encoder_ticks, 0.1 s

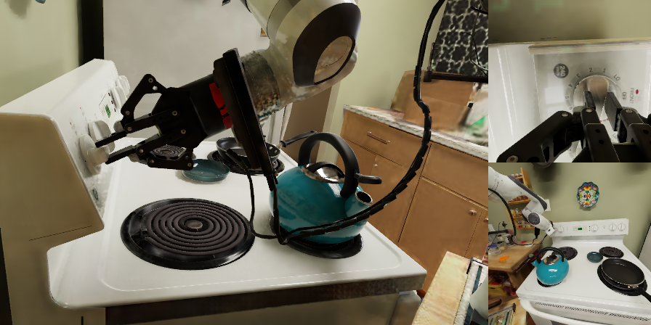R joints 44 17 12 -101 130 175 -41, 478 610 232, 42 79 -45, 32 33 89, 18. Camera 111 807 370, 58 -74 -33, -75 -65 13
2546,2240,2190,893,3533,4039,1580,18

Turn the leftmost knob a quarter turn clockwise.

2537,2209,2193,857,3539,4032,1584,48
